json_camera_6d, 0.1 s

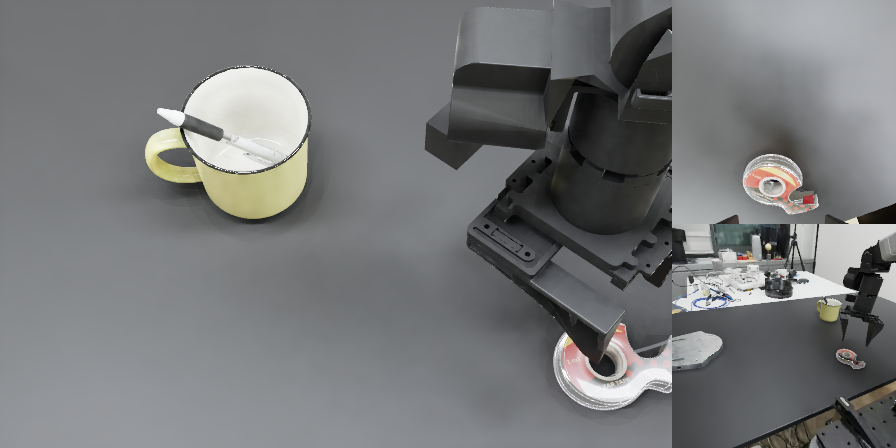R 193 57 517, 5 56 82, 69 -62 38, 74. Camera 557, 0 -45 -89
{"arm": {"position": [0.193, 0.057, 0.517], "rotation": [-0.725, -0.545, 0.421, 0.687, -0.620, 0.380], "gripper": 0.074}}

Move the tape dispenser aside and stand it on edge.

{"arm": {"position": [0.178, 0.054, 0.513], "rotation": [-0.585, -0.569, 0.578, 0.802, -0.512, 0.307], "gripper": 0.073}}
